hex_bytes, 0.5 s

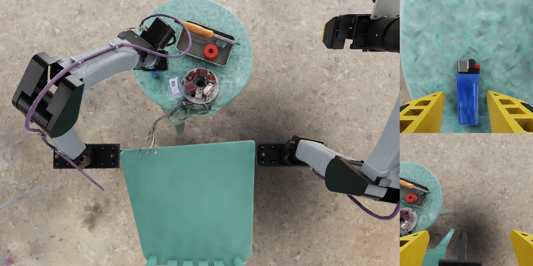R 345 531 262, -1 88 48, 100 0 3, 93. L -138 839 300, -2 97 24, 100 2 0, 48. Camera 854, 2 100 7, 100 -2 0

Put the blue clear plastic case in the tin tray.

8008008008008008000008017FB7F8800800800873
